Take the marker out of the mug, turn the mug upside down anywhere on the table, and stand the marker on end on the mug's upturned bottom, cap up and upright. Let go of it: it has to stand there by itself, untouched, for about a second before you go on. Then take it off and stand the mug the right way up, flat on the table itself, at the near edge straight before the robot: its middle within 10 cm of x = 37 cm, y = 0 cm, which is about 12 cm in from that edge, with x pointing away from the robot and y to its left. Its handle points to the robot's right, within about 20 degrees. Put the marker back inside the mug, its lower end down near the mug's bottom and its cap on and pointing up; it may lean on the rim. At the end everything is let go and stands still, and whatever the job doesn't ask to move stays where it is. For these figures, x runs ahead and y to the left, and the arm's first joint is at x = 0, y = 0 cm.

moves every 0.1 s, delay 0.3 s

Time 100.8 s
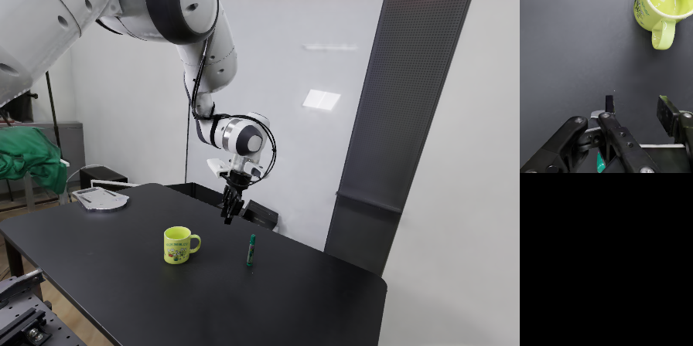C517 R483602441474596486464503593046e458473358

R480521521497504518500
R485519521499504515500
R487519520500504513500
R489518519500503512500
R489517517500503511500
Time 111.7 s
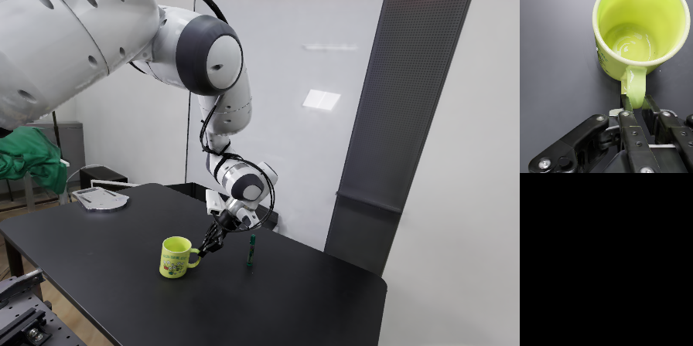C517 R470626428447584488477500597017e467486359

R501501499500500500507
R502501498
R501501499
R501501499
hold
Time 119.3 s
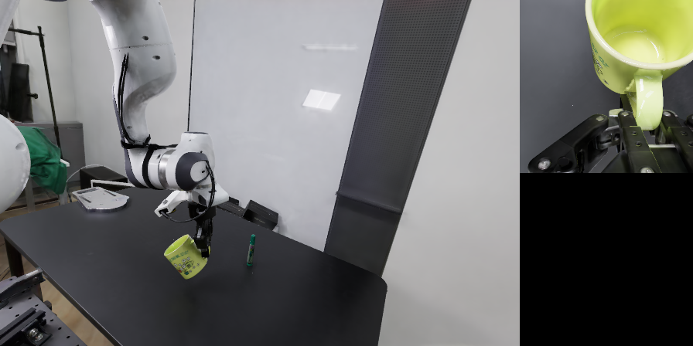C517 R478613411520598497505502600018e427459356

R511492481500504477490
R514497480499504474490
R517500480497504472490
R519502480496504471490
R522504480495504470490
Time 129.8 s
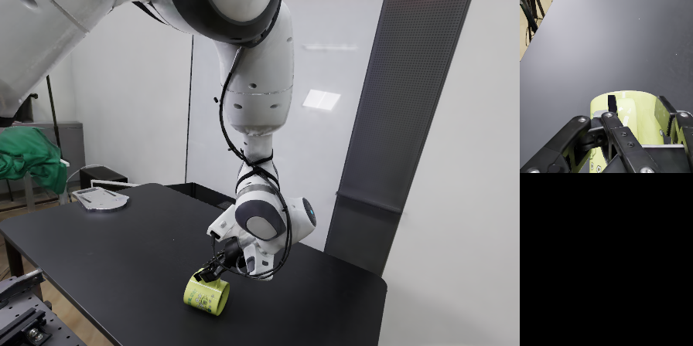C517 R477618395433571521530500595040e479470333

R499500499500499500482
R499500499500499500482
R499500499500499500482
hold
hold
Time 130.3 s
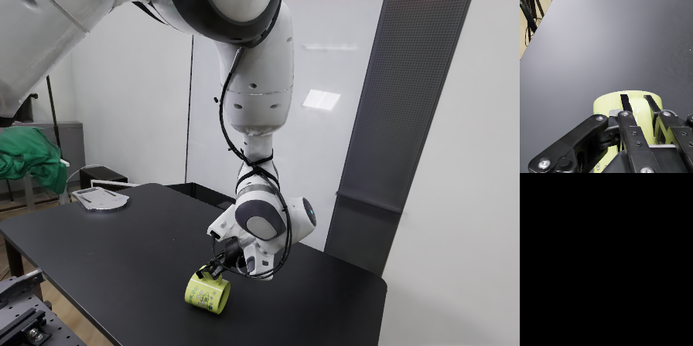C517 R477618396433571521530500595018e478469333

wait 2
R500492499500500499490
R501484499499500498490
R505476497497499491490
R510467495495499485490
R514467492492499477490
R513468487490499473490
R512474482488499471490
R513479479487499470490
R515484478488499470490
R517487479489500470490
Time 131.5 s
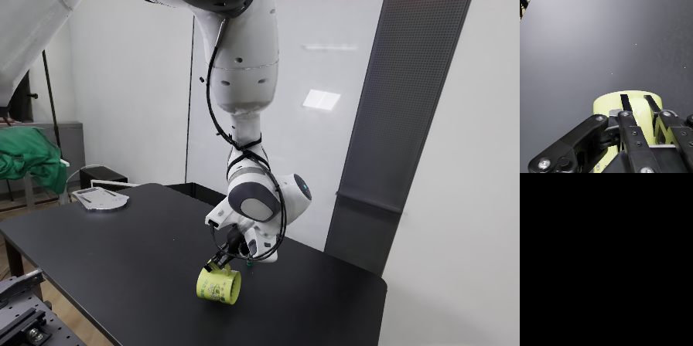C517 R482613398450585518528497596018e470462334

R518490481490501470490
R519492483491501470490
R518493485492501471490
R517494488493501472490
R515494490495501475490
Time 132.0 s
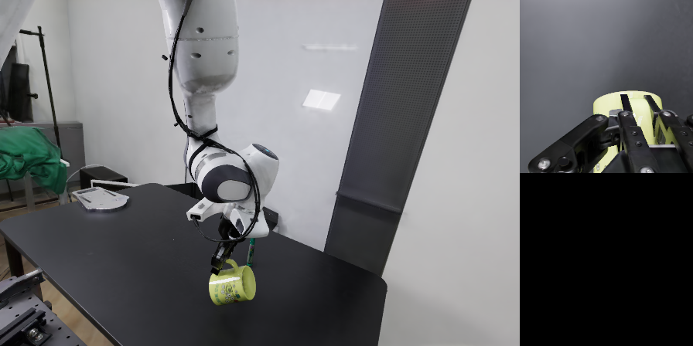C517 R489614393483598504525500597018e457456339

R513496493496501477490
R513500495497501479490
R514504496497501479490
R516509496497500478490
R518512496497500476490
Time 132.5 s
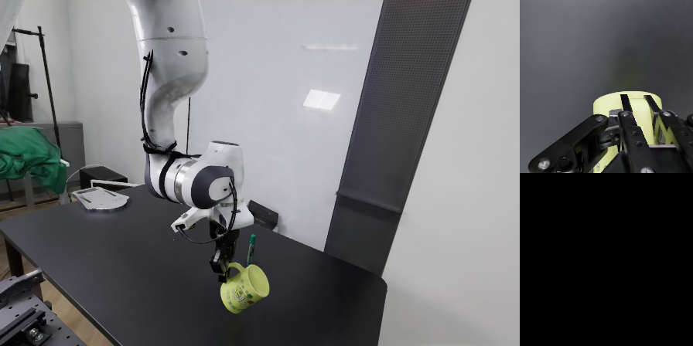C517 R494615389513599494524503597018e442458350

R520515496497500475490
R522517497497499473490
R524517497497499473490
R526516499498499473490
R528513503499500474490
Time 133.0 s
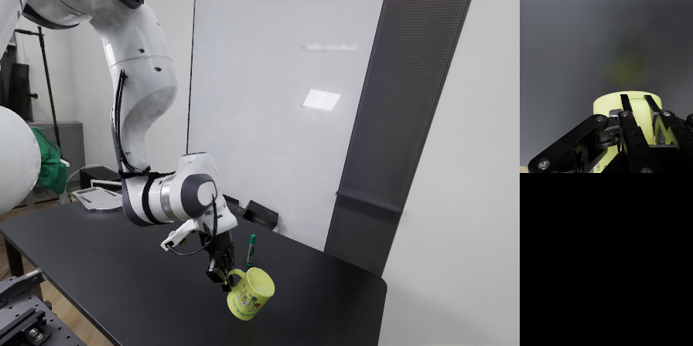C517 R497622386537592488523504597018e422470364

R528510507500500476490
R526504509501500479490
R524500510501499481490
R520494510502500485490
R517489509503500488490
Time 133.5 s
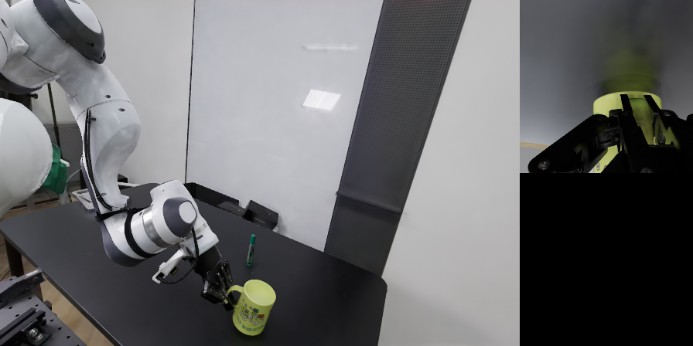C517 R502632383559579483522505597018e401493375

R514488509504501491490
R511490508504502493490
R509492507504502495490
R508494507504502495490
R507494506503502496490
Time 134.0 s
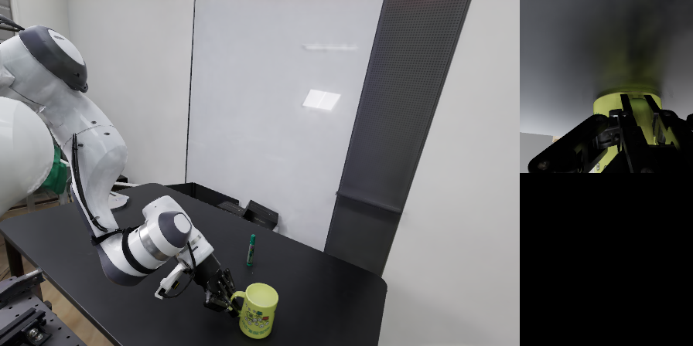C517 R505635383567572483520504598018e393506376

R507497506503502496490
R506499506503502496490
R505499505503502496490
R505499505503502497490
R504499504503502497490
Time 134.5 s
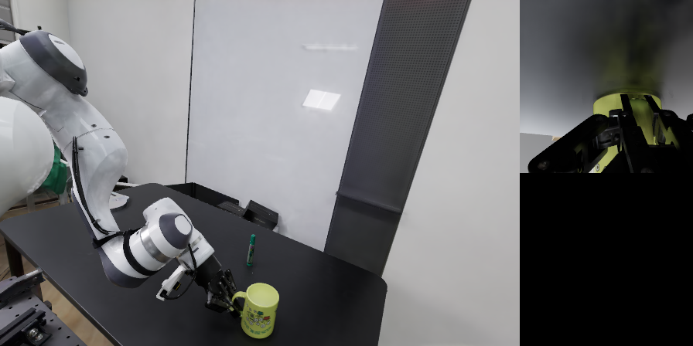C517 R506636384568572483520504598018e392508376

R503499504503502497490
R503498504503502497490
R503498504503502497490
R503498504503502497490
R503498504503502497490
R502498503502501497490
R502498503
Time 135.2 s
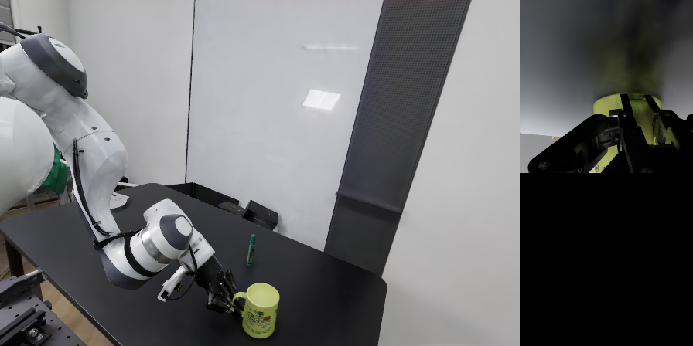C517 R506637384568571483521503598018e392509376

R502498503
R502497503
R502497503
R502497503
R502497503
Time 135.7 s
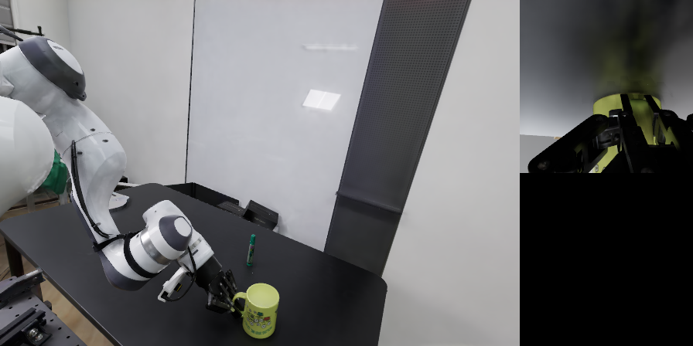C517 R506637384569570484522501598018e391510376

R501497502
R501497501
R500497500
R500497500
R500497499
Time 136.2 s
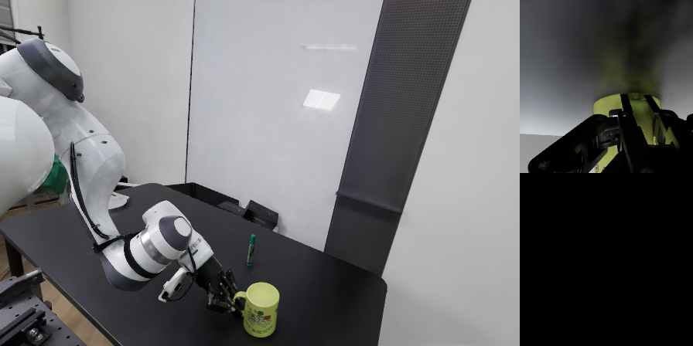C517 R507637385570570484522501598018e390511376

R500497499
R500497499
R500497499
R500497499
R500497499
R500498499500500500528
R500498498500500501528
R499498498500500501528
R498500497500500501519
R496502497500500501506
R495503496
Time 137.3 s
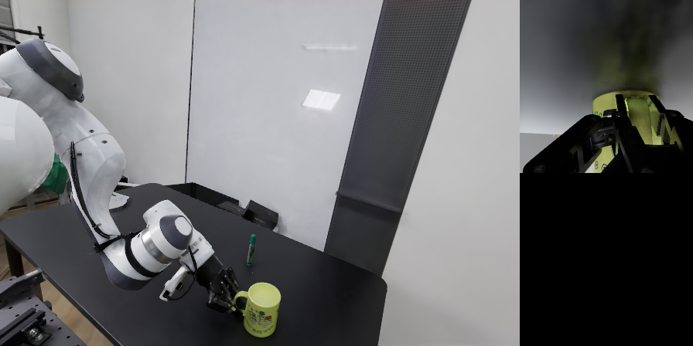C517 R508636386570569484522500598039e390511376

R495503497
R496503498
R496503499
R497502500
hold
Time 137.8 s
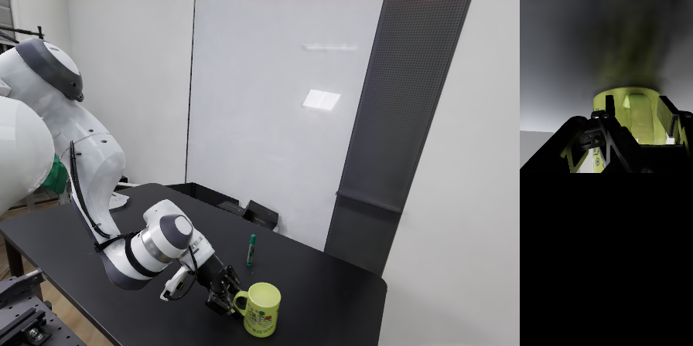C517 R508636385570569484522501598046e390511376

hold
R496493501
R492486502
R482466504500500502500
R474447506
R475429509500499505500
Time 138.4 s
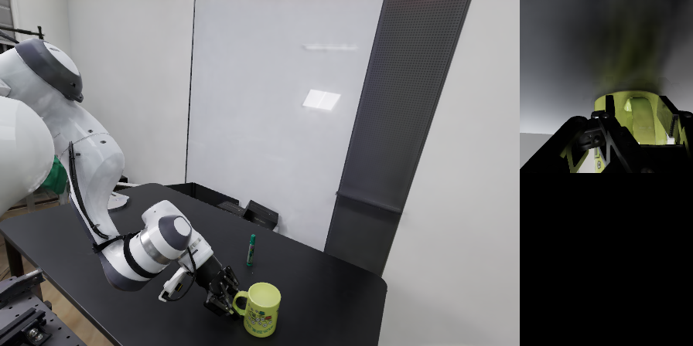C517 R507636385570570485522500598046e389508374

R476419509499499508500
R485421517499497513500
R493428526499496517500
R500452535499496517500
R506473543499496516500
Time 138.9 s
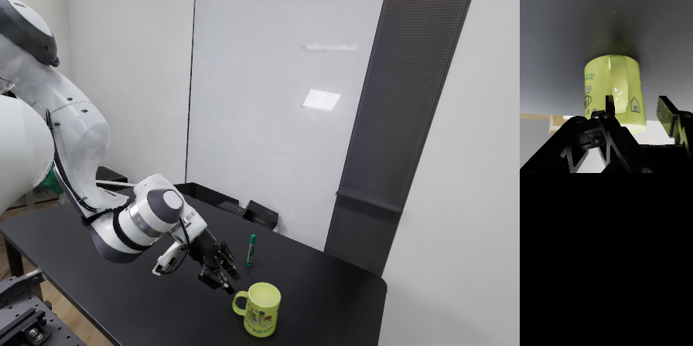C517 R501614391569571488519497598046e386492368

R510488549499495514500
R514495545499495509500
R516498549499495507500
R516500551498495507500
R516501556498494507500
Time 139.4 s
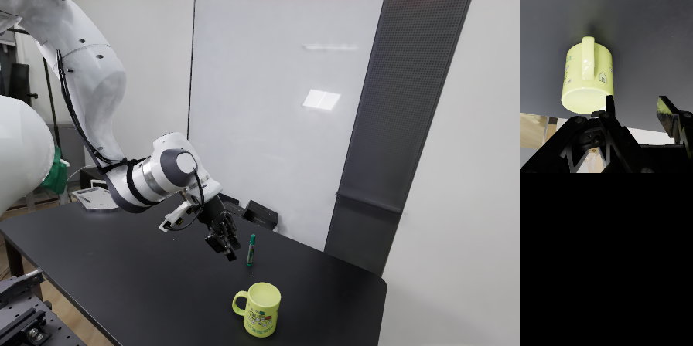C517 R500603403555583492517498599046e399470362

R516498549498495506500
R518496550499495507500
R518495550499495507500
R517496551499495507500
R516495545499496506500
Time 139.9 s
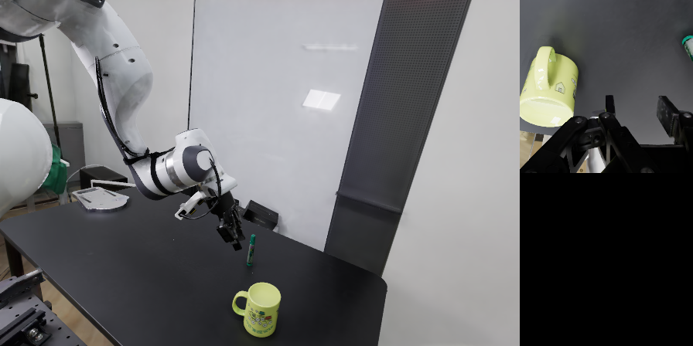C517 R502605417548588494513499599046e411470365

R516496539499496505500
R514497533498497505500
R513498529498497504500
R512499526498497504500
R512500523499498503500
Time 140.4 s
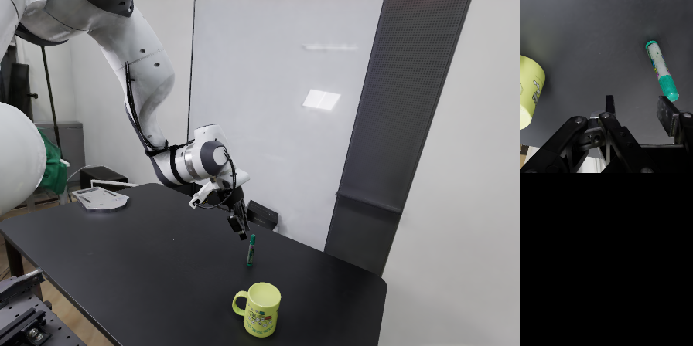C517 R505605431541591497510499600046e421471367

R513501520499498502500
R512502515
R513503515
R513503515498498501500
R513504517498498501500
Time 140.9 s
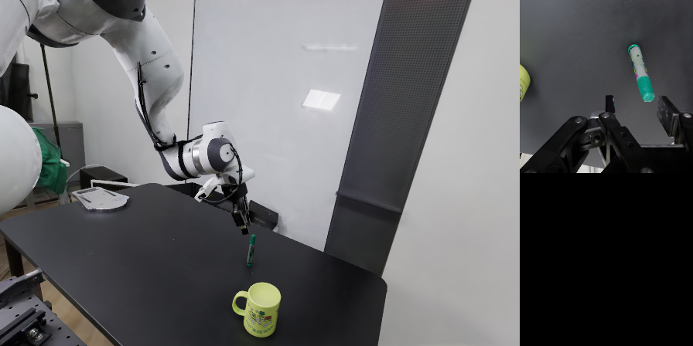C517 R506604436537593498508498600046e425471367

R514504516498498501500
R514505514
R514505511
R513505510
R513505509
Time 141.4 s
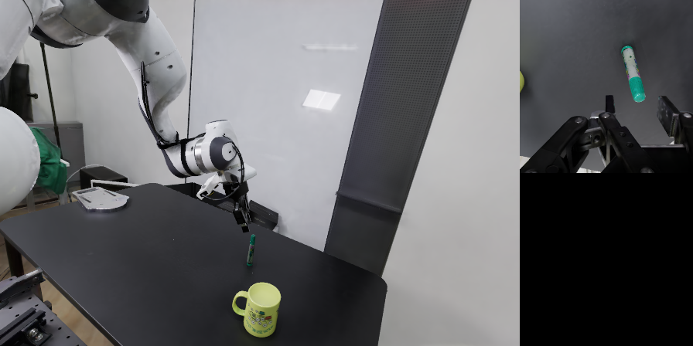C517 R506604439535594499508498600046e427472367

R512505509
R512503509
R509501510
R505499509
R501498506
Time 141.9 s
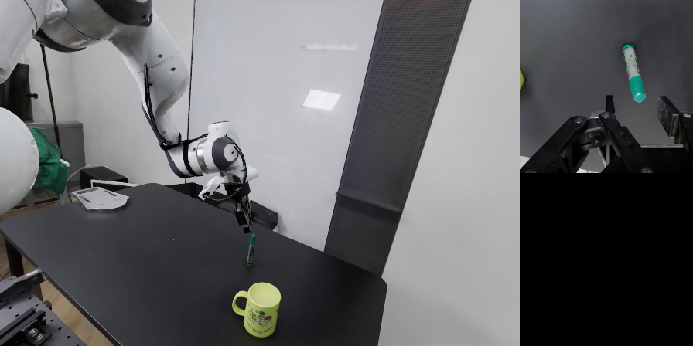C517 R508606439535594497507501600046e428473368

R499497502
R498497499
R498498498
R498498497
R498498497
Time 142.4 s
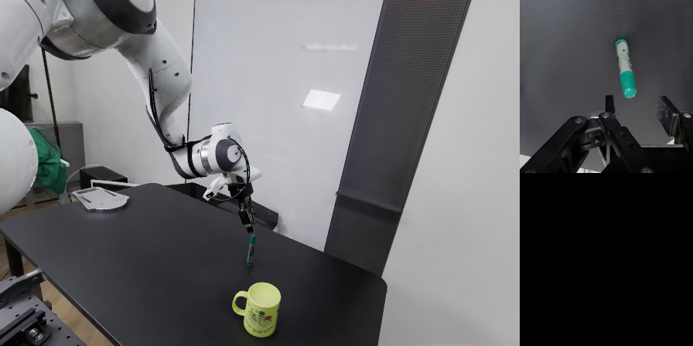C517 R509606442536593497506500600046e429476370

R498498497
R498498497
R498498497
R498498497
R498498497
R500502497
R501506497
R504516497
R507525498
R509530500
R511533502
R511529504
R510524507
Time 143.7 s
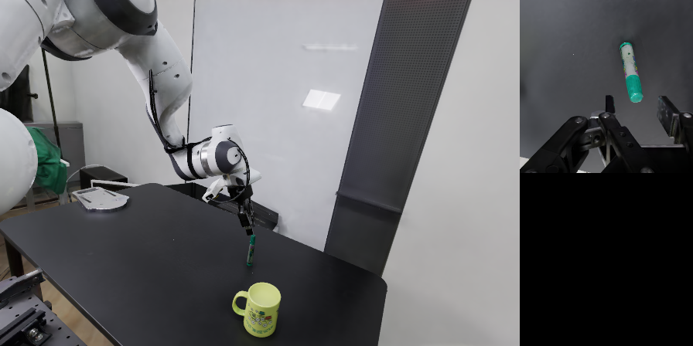C517 R509609439534594496507501600046e429477370

R509516510
R508511511
R507508512
R507508511
R507508510
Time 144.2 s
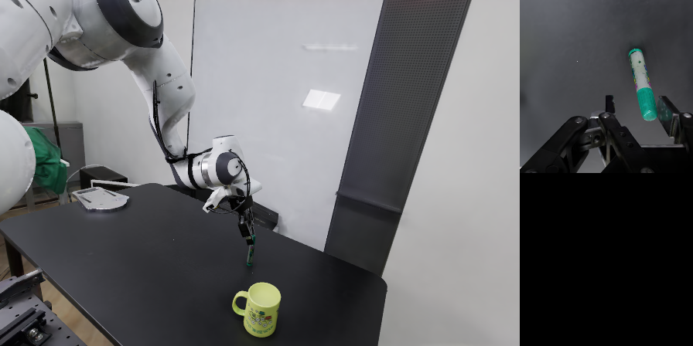C517 R510615438534594496507502600046e431480372

R507508510
R507508509501499499460
R505507506500499499460
R503504504500500499460
R501501502500500500472
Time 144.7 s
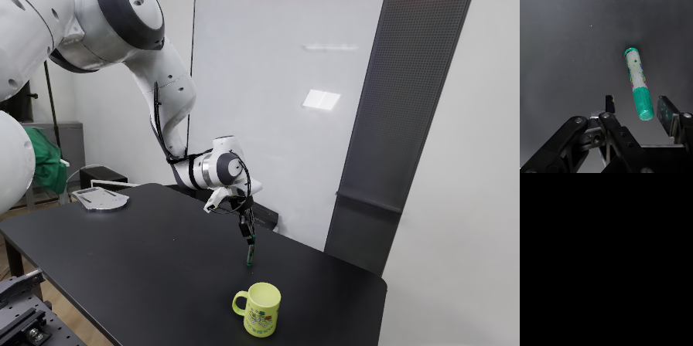C517 R511616439535594497507501600044e432481372

R499499500500500500483
R499499498500500500483
R499499498500500500483
R499499498
R499499498
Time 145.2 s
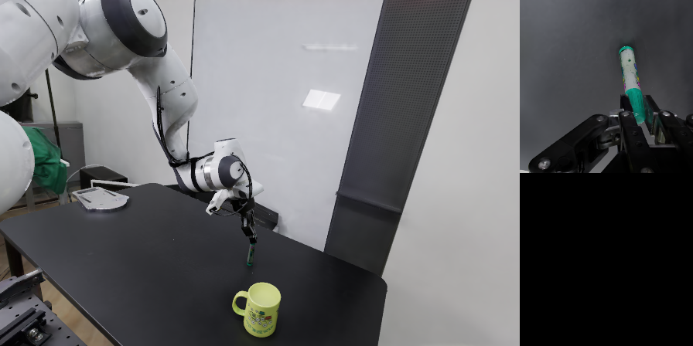C517 R513617441536593498506500600017e432481372

R499499498
R499499498
R499492495
R500484492
R501464485
R501443478
R500424470
R496414464
R491434467498500502490
R490438461497500502490
R492441455497500501490
R497453447497500500490
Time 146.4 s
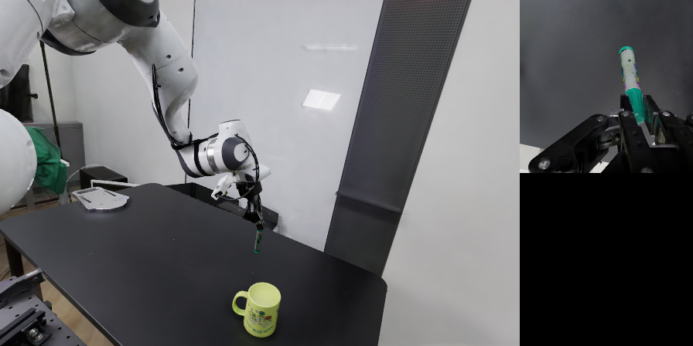C517 R516596437536593499507498600017e430470365

R498465442
R496477438
R494486451
R495491454
R496493454
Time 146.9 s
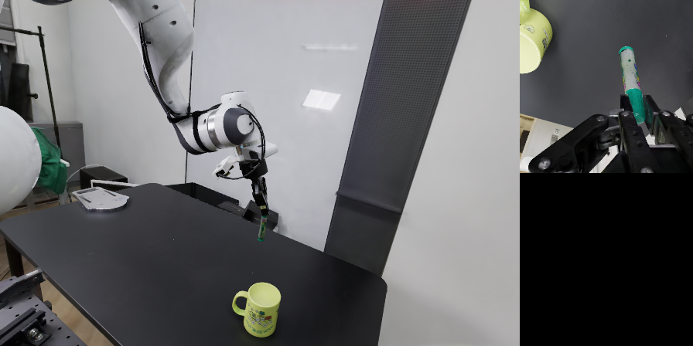C517 R518581422536593497508500600017e429457353

R498493450
R497493458
R495493457
R495493456
R496493452
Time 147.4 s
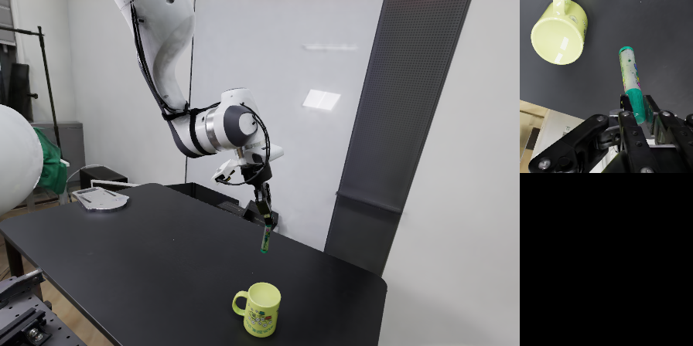C517 R520581406536593496508501600017e430450345

R494494462
R492499463
R492503465502501502490
R493504469
R492511477
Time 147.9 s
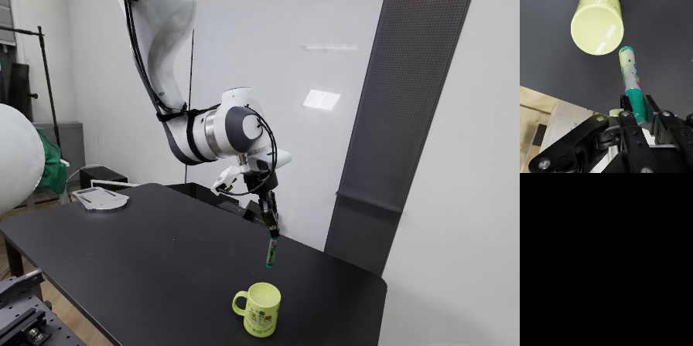C517 R522580391537593495507502600017e431447338

R492514487
R492515493
R495514497
R498514498
R500514499
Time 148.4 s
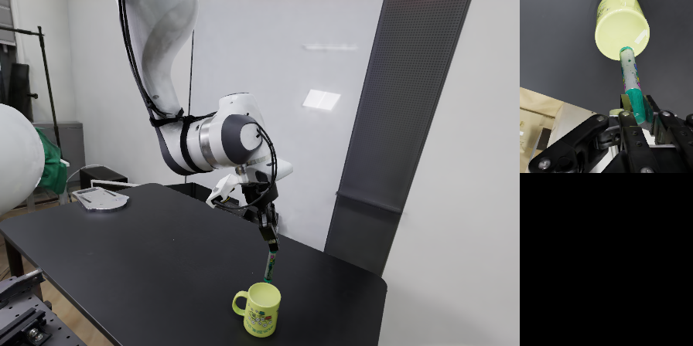C517 R521584383535593496508501600017e433446336

R500514499
R500512499
R500511499
R500511499
R501509500
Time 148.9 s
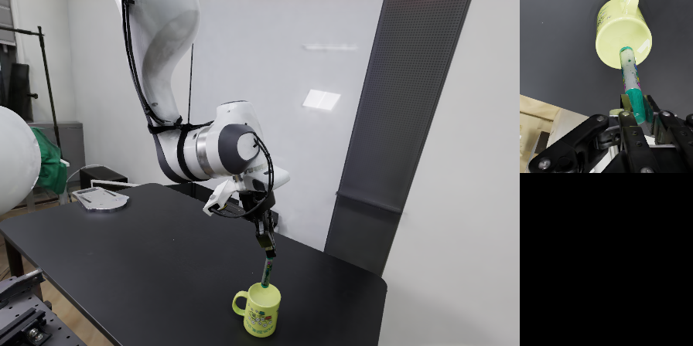C517 R520588382535594497508501600017e434447338

R501509500
R501508500
R501506500
R501504500
R501502500
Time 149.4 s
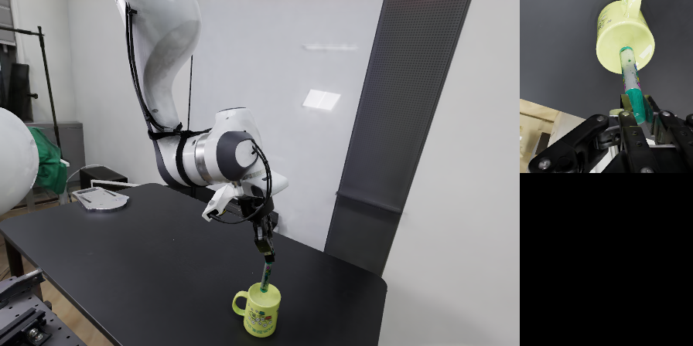C517 R520591382535594496508501600017e434448340

R501502501
hold
hold
hold
hold
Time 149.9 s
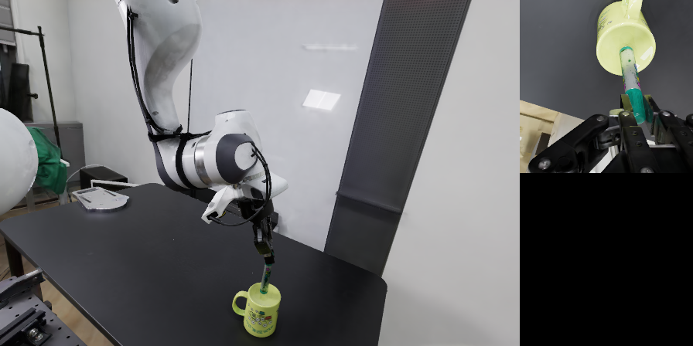C517 R520592382535594497508501600017e435449341

hold
hold
hold
R501499501500500500529
R501499501500500500529
R501499500500500500529
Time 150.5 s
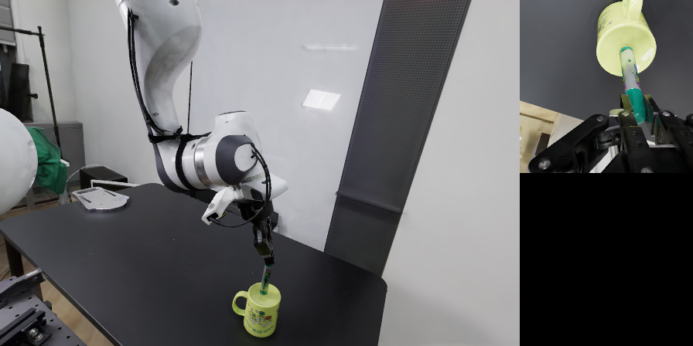C517 R520593382535594496508501600017e435449342

R500500500500500500519
R500500499500500500507
hold
hold
hold
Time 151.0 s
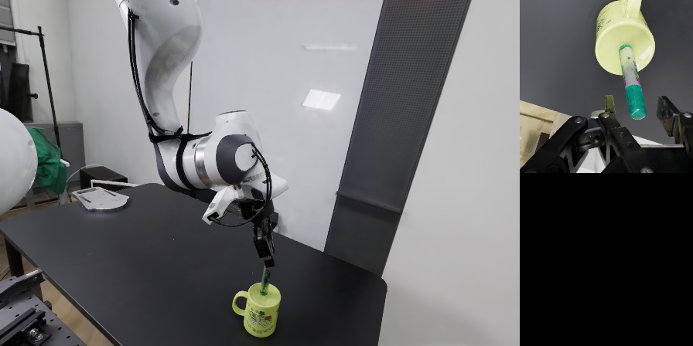C517 R520592382535593497508500600046e434449341

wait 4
R498495499
R497490499
R494477499
R490464499
R487463500
R483466500
R483478499502501503500
R485488497502502503500
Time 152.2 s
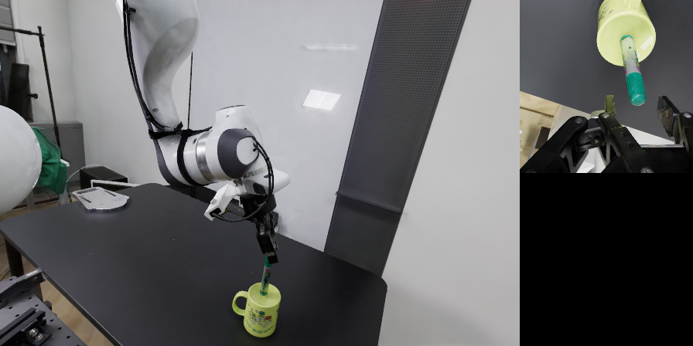C517 R522586382538592496507502600046e433447339

R486495495502502503500
R487498495501502503500
R488499495
R488498496
R489498497
